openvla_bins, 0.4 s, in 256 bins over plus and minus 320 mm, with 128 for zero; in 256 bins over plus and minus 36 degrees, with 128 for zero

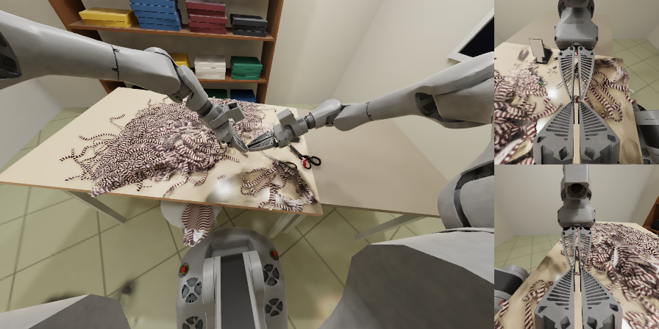R 17 -75 660, -90 37 25, -15 -78 61, 14. L -11 -67 664, 51 47 72, 15 78 -61, 10. Base. Head -10 51. Camera 591, 9 -63 -78

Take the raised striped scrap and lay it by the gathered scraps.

128 128 128 128 128 128 25 128 128 128 128 128 128 20 128 128 128 128 128
